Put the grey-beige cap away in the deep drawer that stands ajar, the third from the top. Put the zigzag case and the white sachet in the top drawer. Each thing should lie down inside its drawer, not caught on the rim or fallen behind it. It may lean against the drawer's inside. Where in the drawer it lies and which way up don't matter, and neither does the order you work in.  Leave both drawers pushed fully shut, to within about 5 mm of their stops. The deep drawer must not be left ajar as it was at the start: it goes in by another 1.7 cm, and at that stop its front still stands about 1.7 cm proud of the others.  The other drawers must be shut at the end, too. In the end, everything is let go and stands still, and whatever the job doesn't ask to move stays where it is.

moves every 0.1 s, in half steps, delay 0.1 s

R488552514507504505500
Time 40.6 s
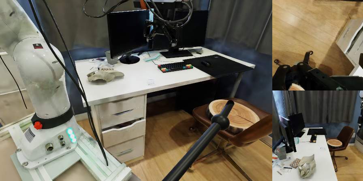C532 R521552392496600493423501564088e419463343

R475604529514508508500
R463650543521514513500
R457676547523516514500
R453680550524516514500
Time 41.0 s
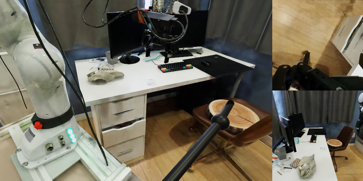C532 R518565396492600499425494566088e422462344

R455678553524516514500
R457674552524514514500
R461672549524514514500
R461672547523514514500
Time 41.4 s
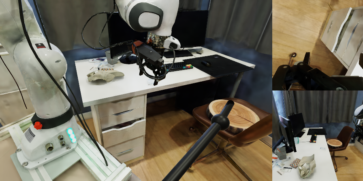C532 R510592404484598513432480571088e432462352

R465676544521514511500
R468678541520514510500
R471682538518512509500
R474684537516512509500
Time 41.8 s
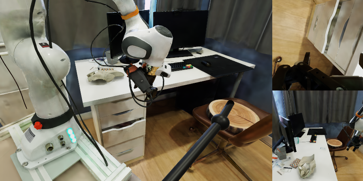C532 R502616412477593529442464573088e447466368

R479686541516510509500
R482688544518510509500
R482690544519510512500
R480690548521512513500
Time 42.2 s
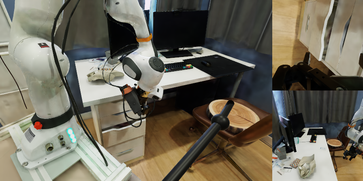C532 R496641418474589538449454573088e463479388

R479690552524514514500
R478690554525514513500
R476690553525514513500
R476688553526516511500
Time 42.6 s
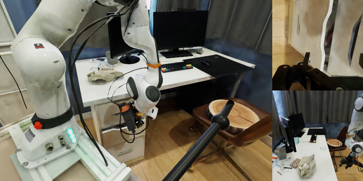C532 R490667425470582549458443570088e480501399

R476684553526516511500
R478664547522514509500
R483644541518512508500
R493608534516510504500
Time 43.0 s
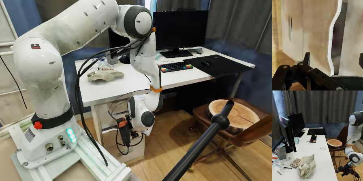C532 R484691431468574560467432566088e491526402

R499576528512508503500
R505542519509506499500
R510520513505504498500
R510506508503504497500
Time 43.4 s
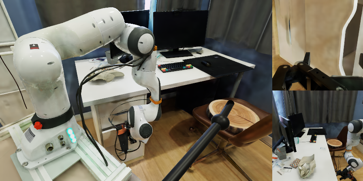C532 R483703434468570564471429564088e493540401

R508498508
R505498504
hold
hold
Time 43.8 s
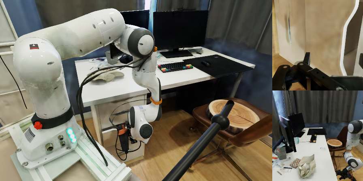C532 R484703435469570564471429564088e493541401

hold
hold
R496498498
R494498498
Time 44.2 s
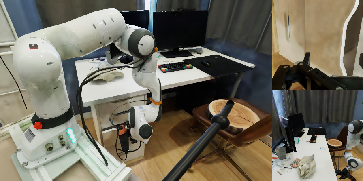C532 R484703435470570565471428563088e494541401

R494498498
hold
hold
hold
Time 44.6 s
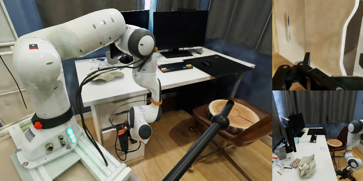C532 R484703435470570565471428563088e494541401

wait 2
R490520524
R479542545
R473564560
R470584563
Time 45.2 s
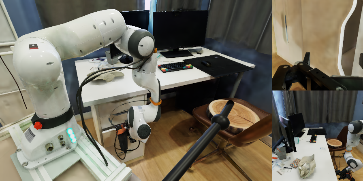C532 R482704438470568567472427562088e493543401

R474590552
R480588544494498498500
R488576530493498497500
R496564520493500497500
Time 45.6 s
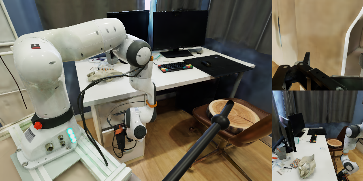C532 R477712447470567568472426561088e490551404

R504552506493500497500
R510544497492500499500
R515536478494498500500
R522528463494498500500
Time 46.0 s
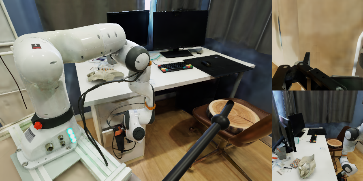C532 R477718448471568568472426561088e489557405

R539522421490498498500
R555516387486498497500
R572514346483498495500
R586512317479500493500
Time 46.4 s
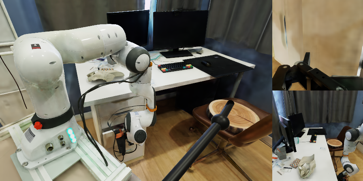C532 R480719443471568567471427562088e490557403

R591512304477500493500
R594510303475500492500
R591510310476500490500
R587510320478498491500
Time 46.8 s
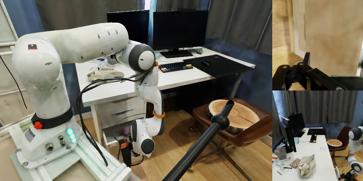C532 R490718419473574562470432567088e495555396

R584510327477498493500
R583508331479498493500
R578508342479498493500
R573508353481498494500
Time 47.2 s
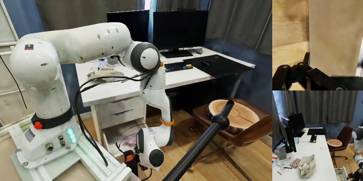C532 R501718395476579556468439572088e499554389

R563508374484496496500
R554510395486496497500
R540512424490496498500
R529512445492496499500e509512467
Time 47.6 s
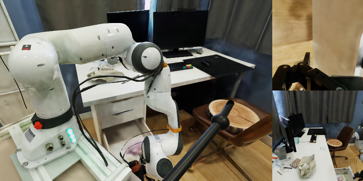C532 R509717378479583551466445576088e502553384

R520514467495496502500e506512474
R514514477495496502500
R511514483495496502500
R511514485493496501500
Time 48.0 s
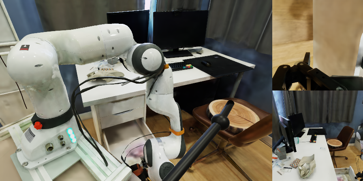C532 R511717374479584551466445576088e503554381

R511514485493496501500
R511514485493496501500
R511514485493498501500
R510514487494500500500
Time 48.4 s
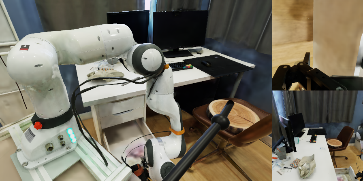C532 R511717374478584550464445576088e503554381

R509514489
R508514490
R506514492
R506514492
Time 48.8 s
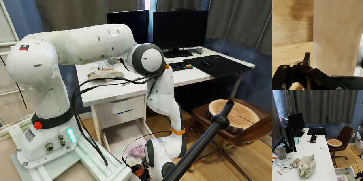C532 R511717373478584550464445576088e503553380

R506514492
R506514492
R506514492
R506514492
R506514492
R506514492
R506514492
R504492495
R503472499
R500426504
R498380510
R486338540493500501500
R468312567490498504500
R451300592486496507500
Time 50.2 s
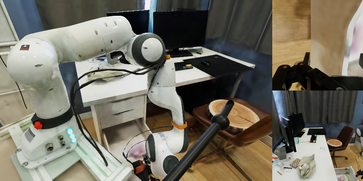C532 R514707373479586547464448578088e502543383

R436296603485496509500e416284578
R429298605484496508500e397286566
R427300600484496507500
R426302595486498507500
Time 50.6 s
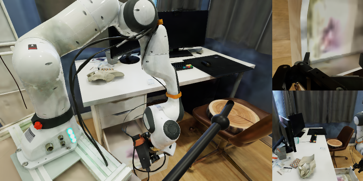C532 R511684387476589540463454581088e493518393

R428304591488498508500
R427304589488498508500
R427306587487498505500
R426308586487500505500
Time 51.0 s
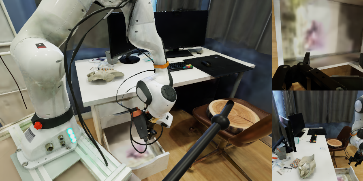C532 R506660401473591531461460583088e477495396

R423310587489500506500
R421314587488500508500
R420316584490500509500
R413326590490500509500
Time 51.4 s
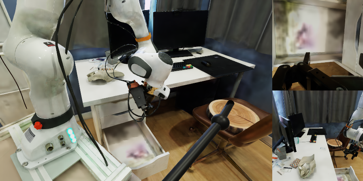C532 R502635414472593522459468586088e458477389

R405334595491500511500
R389356606488500513500
R382374614485498515500
R374408623479498515500
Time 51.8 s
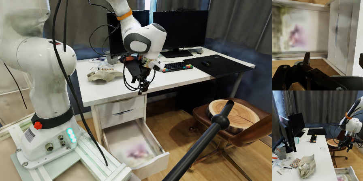C532 R495613430472595515459474587088e445467376

R375434630473496517500
R375466635470494516500
R380490634467492517500
R384510634465492516500
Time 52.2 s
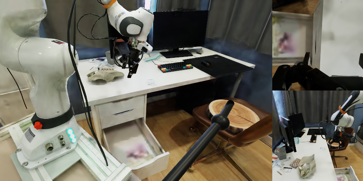C532 R480601452467594507458479588088e440466376

R390522636463492515500
R392526635462492513500
R395524634464492513500
R406520617467492512500
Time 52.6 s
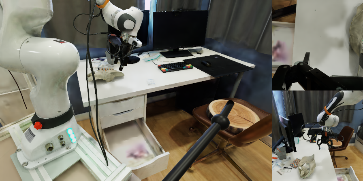C532 R465602474463593494456489589088e440472392

R418516598469494511500
R440512568475496509500
R452508543479496509500
R465504518484498507500e504530532
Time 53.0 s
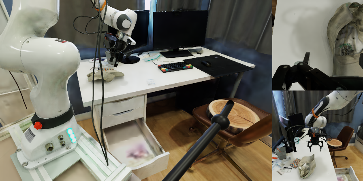C532 R456604489461591484454495589088e439480406

R470498500487498505500e504516517
R472496489489498506500
R473492480489498506500
R474492479489498506500
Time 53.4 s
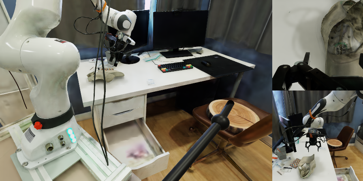C532 R455605494461591482453497588088e440484410

R472494478489498506500
R477496482491498505500
R483498489494500504500
R492500492
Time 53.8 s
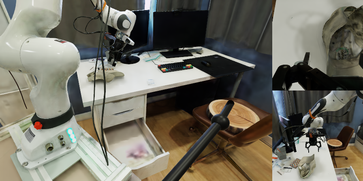C532 R453604492459589479453499588088e440484410

hold
hold
hold
hold
R507530503500502500474
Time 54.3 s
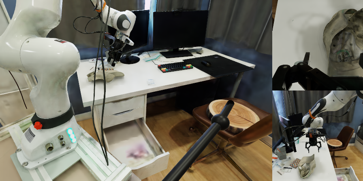C532 R452604491459588478453500588088e440484410

R513558505500506500474
R516572509501506498477
R514588512503506499480
R507594516504504500490
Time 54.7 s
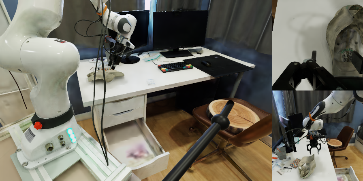C532 R453611490459588476454503589063e441487412

R501584518506502500490
R499572519508502501494
R498548521509500504474
R499530519509500504479
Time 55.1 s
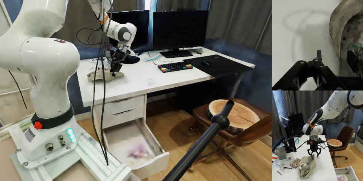C532 R454623489460588475456505590050e441492417

R501516520509500504460
R499508517510500502460
R499506517510498502467
R498504514509498504476
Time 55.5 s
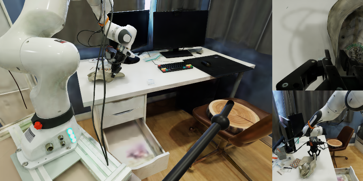C532 R454625490459588475456505590019e442494418

R499506513509498504485
R496508509509500504486
R496510505507500503486
R495508502
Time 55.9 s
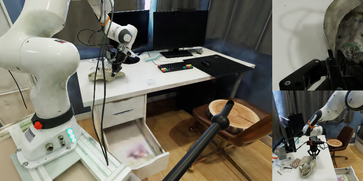C532 R455624492459588478456502590013e442494418

R494492500
R494476498
R494440498
R497404497
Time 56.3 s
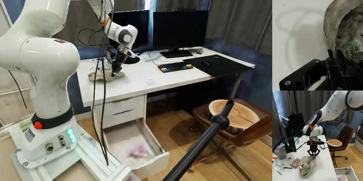C532 R454624492458588479455500589013e442493418

R498376495
R498360488
R501376481494502498489
R503398477493502495489
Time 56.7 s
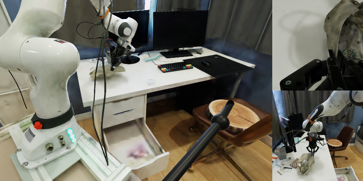C532 R453612495457588482455496589011e442489414

R504430474492502494489
R502454473491500496490
R502470473491500496490
R504476474491502496490
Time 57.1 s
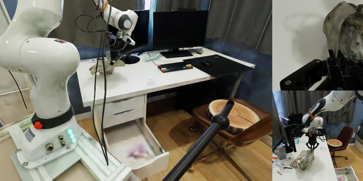C532 R453604495457588482455496589011e441485411

R505476476492502494490
R505476476492502494490
R505476476493502495490
R503476482495500496490
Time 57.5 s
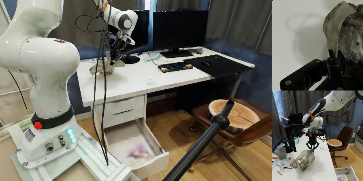C532 R454603494457588481455498589010e441485410

R501480487
R499488491
R498498495
R499504497
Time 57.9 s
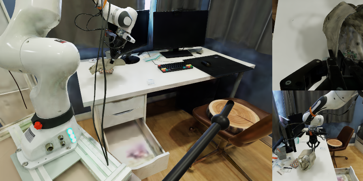C532 R454600492458589479455500589010e440483409

R500506500
R501506503
R502504505
R502504505
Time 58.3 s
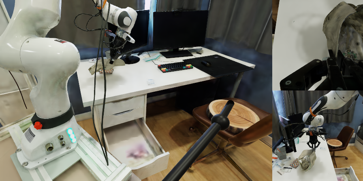C532 R454600491458588479455500589010e440482408

R502502505
R501502507
R502502505
R502502505
R525502465500520500490
R547502422500540500490
R564500381502558501490
R563492357503568503490
R557484346505572504490
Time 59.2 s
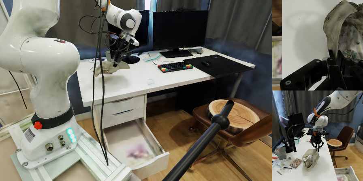C532 R463603482458589484471503596010e441479403

R548478347507574505490
R545478350507574505490
R543480353507574503490
R544480356507574503490
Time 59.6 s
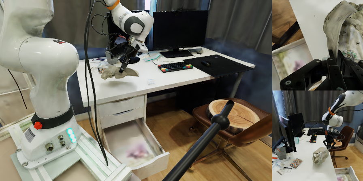C532 R475603459455589500505503600010e443470388

R546480361507574503490
R547480364507574503490
R552478368508574501490
R553480371508574501490
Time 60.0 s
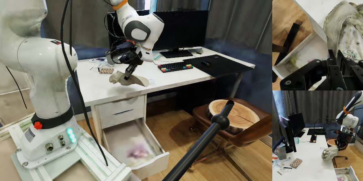C532 R485603437458589515539503592010e442465371

R554480373506574500490
R550492384506572500490
R546506393505572498490
R534544408505558498490
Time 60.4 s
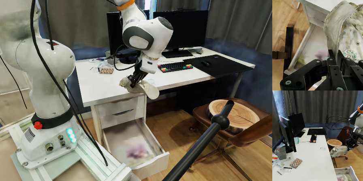C532 R495604416466589530569502572010e441463358

R524578421505544498490
R507618447504526500490
R501654461501512498490
R498680473494502498490
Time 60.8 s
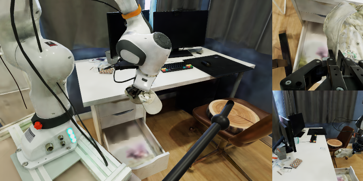C532 R496613406473587542584500554010e444464360

R496698479491496496490
R500704485489494495490e636636701
R499706491493494497490e637656671
R500706494
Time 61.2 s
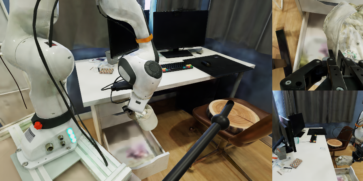C532 R492638403475588540585500553010e458475385

R502702496
R503696503
R503690508
R504686512
